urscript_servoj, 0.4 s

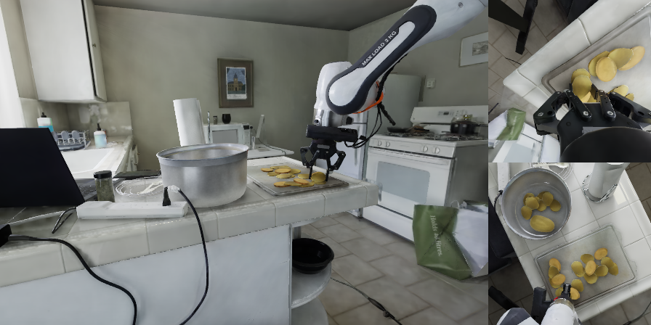R joints 5 9 -9 -126 0 143 56, 584 -43 22, 14 -2 -99, 87 49 11, 47. Camera 219 692 243, 67 -71 -21, -73 -68 -3
servoj([0.0904, 0.1541, -0.1628, -2.1988, -0.0025, 2.4965, 0.9860])
rq_move(118)

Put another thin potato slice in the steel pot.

servoj([0.0852, 0.0850, -0.1613, -2.1982, 0.0034, 2.4185, 0.9703])
rq_move(148)
